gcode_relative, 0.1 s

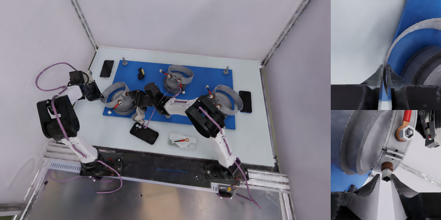R 373 185 112, 21 89 -41, -15 45 88, 19. L 396 373 55, 57 -13 -81, 23 -93 30, 5. Camera -149 -25 937, 47 3 -88, 3 -100 -1

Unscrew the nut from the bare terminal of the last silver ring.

T1 G91 G1 X1.3 Y-1.4 Z0.5 A0.3 B0.1 C0.0 S57.6
T2 G91 G1 X0.0 Y0.0 Z0.0 A0.0 B0.0 C0.0 S0.0
